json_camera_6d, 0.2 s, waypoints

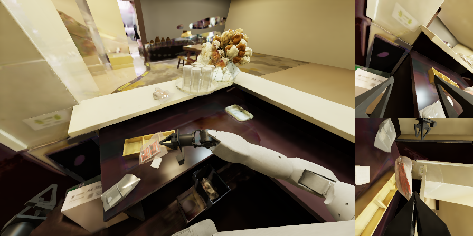R -73 117 500, -98 13 16, -20 -68 -70, 1. L -487 284 389, -25 -48 84, 76 -64 -13, 89. Base. Head -17 42. Camera 618, 0 -75 -67
{"right": {"position": [-0.073, 0.117, 0.500], "rotation": [-0.014, 0.719, -0.694, -0.204, -0.682, -0.702], "gripper": 0.001}, "left": {"position": [-0.487, 0.284, 0.389], "rotation": [-0.601, -0.604, -0.524, 0.758, -0.638, -0.135], "gripper": 0.089}, "base": [0.000, 0.000, 0.000], "head": [-0.299, 0.730]}

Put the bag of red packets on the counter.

{"right": {"position": [-0.076, 0.098, 0.496], "rotation": [-0.122, 0.722, -0.681, -0.194, -0.690, -0.697], "gripper": 0.000}, "left": {"position": [-0.487, 0.284, 0.389], "rotation": [-0.601, -0.603, -0.525, 0.758, -0.638, -0.135], "gripper": 0.089}, "base": [0.000, 0.000, 0.000], "head": [-0.299, 0.730]}
